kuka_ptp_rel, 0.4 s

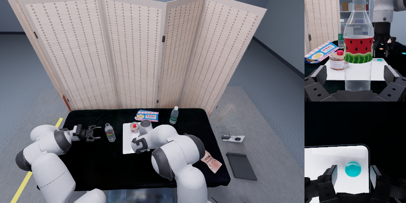R joints 25 26 1 -127 -2 153 66, 492 -7 41, 0 0 -100, -99 -12 0, 50. L joints 42 51 -5 -97 -64 80 105, 545 362 122, 20 -98 -3, -98 -20 0, 85. Camera -60 -49 1156, 69 1 -72, 5 -100 4

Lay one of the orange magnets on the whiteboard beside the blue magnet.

R: PTP_REL {A1 -5.72, A2 -3.14, A3 -0.12, A4 -5.38, A5 0.16, A6 2.21, A7 -5.90}
R: GRIP(50.2)
L: GRIP(85.0)
